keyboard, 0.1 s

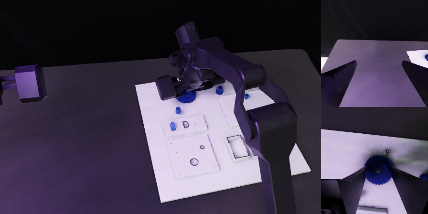R 67 703 630, -12 93 36, 95 0 32, 47. L -307 448 426, -10 62 78, 99 0 12, 86. Camera 735, -1 78 63, 100 1 0

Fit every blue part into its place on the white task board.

R> d1 r5 z2
